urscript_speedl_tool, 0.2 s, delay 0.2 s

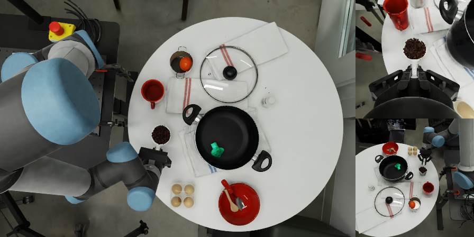R -82 988 -49, 9 90 42, 98 0 -21, 12. Camera 1058, 0 100 8, 100 0 0

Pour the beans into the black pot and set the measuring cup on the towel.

speedl(in_tool([0.000, 0.000, 0.000, 0.00, 0.00, 0.00]), a=5)
rq_move(255)
